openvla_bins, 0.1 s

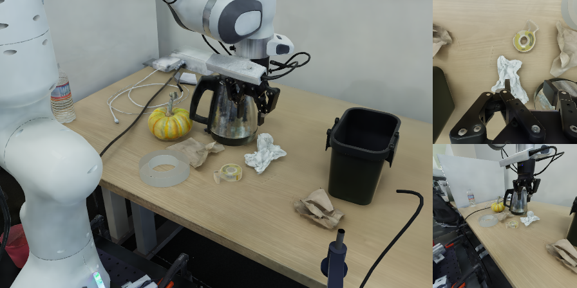R 84 -65 1101, 0 84 54, -80 -32 50, 55. Camera 695, -1 -84 -55

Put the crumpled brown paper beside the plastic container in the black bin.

119 131 133 128 121 122 160
